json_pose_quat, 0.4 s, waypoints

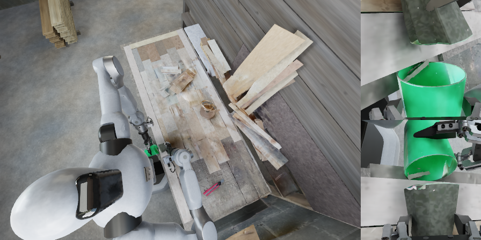R 178 142 48, -36 40 -84, -10 88 46, 55. L 68 137 12, 7 -79 -61, -12 -61 78, 74. Camera 268 19 1044, 7 29 -95, 97 -25 0
{"right": {"position": [0.178, 0.142, 0.048], "rotation": [0.167, 0.092, -0.955, -0.227], "gripper": 0.055}, "left": {"position": [0.068, 0.137, 0.012], "rotation": [0.439, 0.896, -0.038, 0.060], "gripper": 0.074}}

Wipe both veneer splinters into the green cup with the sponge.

{"right": {"position": [0.222, 0.097, 0.055], "rotation": [0.151, 0.038, -0.959, -0.238], "gripper": 0.015}, "left": {"position": [0.068, 0.137, 0.013], "rotation": [0.439, 0.896, -0.039, 0.060], "gripper": 0.033}}
